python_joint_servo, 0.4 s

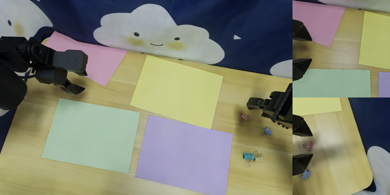R joints -20 -56 21 -116 -140 38 -88, 412 -279 97, 23 0 -97, -29 -96 -7, 40. L joints -23 75 -29 -128 -2 46 -71, 394 290 105, 17 -19 -97, -98 -6 -17, 39. Camera 174 33 793, 29 6 -96, 19 -98 0
right.servo_j([-0.354, -0.976, 0.366, -2.024, -2.443, 0.656, -1.542])
right.gripper.move(0.040)
left.servo_j([-0.404, 1.305, -0.508, -2.243, -0.028, 0.806, -1.240])
left.gripper.move(0.039)

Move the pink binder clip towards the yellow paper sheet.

right.servo_j([-0.459, -1.043, 0.528, -1.980, -2.570, 0.546, -1.566])
right.gripper.move(0.039)
left.servo_j([-0.586, 1.226, -0.678, -2.152, -0.243, 0.699, -1.488])
